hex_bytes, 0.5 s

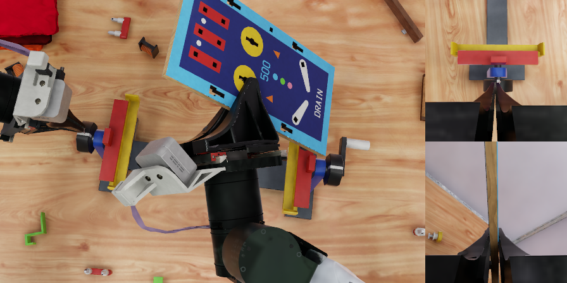R 32 486 180, -12 -17 98, 63 -77 -5, 8. L -188 603 172, 80 59 -12, -14 0 -99, 0. Camera 755, 0 97 24, 100 0 0

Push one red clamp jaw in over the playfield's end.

98C5E268C9518534B9FFF800800800800800800FFF
